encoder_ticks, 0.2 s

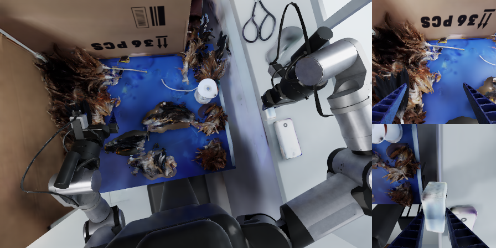R joints -84 -90 65 -82 -106 104 -74, 329 -420 282, -13 1 -99, -1 -100 -1, 38. L joints -8 8 8 -139 16 83 93, 439 213 194, 81 -15 -56, -16 -99 2, 103. Camera 283 -43 919, 7 -10 -99, -20 -98 8
1089,1022,2789,1112,845,3231,1210,38,1955,2139,2140,471,2232,2997,3101,103

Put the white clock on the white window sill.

1061,1037,2836,1216,866,3236,1120,0,1955,2139,2140,471,2232,2997,3101,103
